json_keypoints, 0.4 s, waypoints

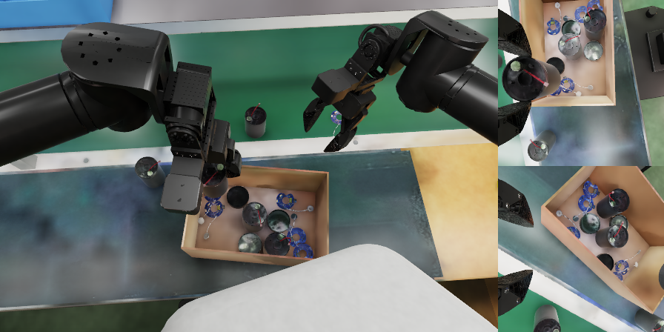R 478 -148 183, -21 32 -93, 84 54 0, 58. L 385 86 256, 0 1 -100, 20 98 0, 59. Camera 148 28 861, 38 -2 -93, -7 -100 0
{"right": {"points": [502.3, -186.2, 293.8, 444.6, -169.6, 182.8, 510.5, -127.1, 182.6]}, "left": {"points": [385.1, 85.0, 376.5, 392.3, 124.3, 256.7, 376.9, 47.0, 256.3]}}

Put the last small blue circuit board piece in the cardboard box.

{"right": {"points": [529.9, -241.7, 262.4, 486.2, -185.2, 158.5, 563.3, -178.1, 158.8]}, "left": {"points": [388.1, 22.6, 369.8, 394.8, 57.9, 249.8, 382.1, -12.4, 249.7]}}
